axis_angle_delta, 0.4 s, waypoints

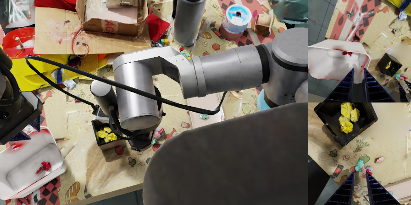R 311 2 53, 0 0 -100, 87 -50 0, 26. L 356 253 156, 0 0 -100, 50 -86 0, 23. Camera 101 46 836, 34 -10 -93, -27 -96 0

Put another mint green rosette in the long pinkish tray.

right position: 0.1 -0.1 -4.0; rotation: -0.02 -0.49 -0.87 0.1; gripper: 2.7
left position: 0.0 0.0 0.0; gripper: 2.2
